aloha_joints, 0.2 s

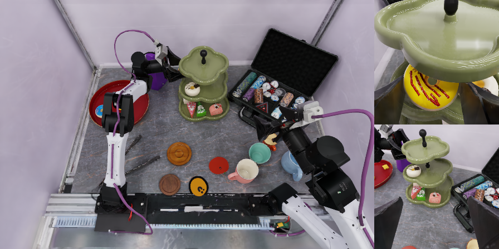R joints 30 26 52 -24 8 3, 200 -214 378, 93 37 4, 37 -93 -4, 87. L joints -9 142 109 54 76 -18, 541 53 209, 7 -99 9, -100 -7 -4, 65. Camera -163 5 954, 49 4 -87, 2 -100 -3
[-0.157, 2.475, 1.895, 0.945, 1.335, -0.312, 0.75, 0.518, 0.445, 0.907, -0.415, 0.145, 0.044, 1.00]

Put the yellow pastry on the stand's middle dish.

[-0.190, 2.524, 1.931, 0.910, 1.226, -0.292, 0.61, 0.518, 0.445, 0.907, -0.415, 0.145, 0.044, 1.00]
